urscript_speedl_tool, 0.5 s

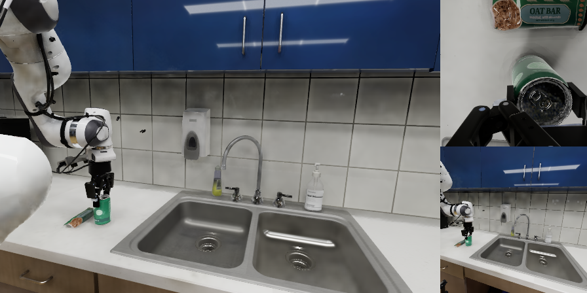R -434 347 768, 0 100 0, 6 0 100, 59. Camera 432, 1 15 99, 100 -3 0

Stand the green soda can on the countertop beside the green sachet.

speedl(in_tool([0.000, 0.001, -0.001, 0.00, 0.00, 0.01]), a=5)
rq_move(0)
